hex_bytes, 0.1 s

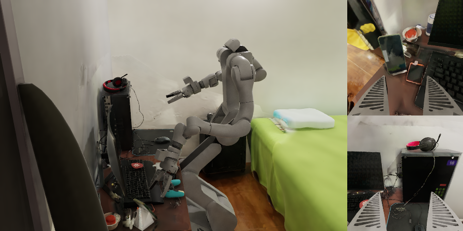R -37 627 2056, -92 39 -8, -10 -3 99, 119. L -85 894 1328, -40 82 -42, -59 11 80, 98. Camera 1007, 0 34 94, 100 0 0

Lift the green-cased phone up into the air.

80080080080080080002791978184982F7F875C2AA
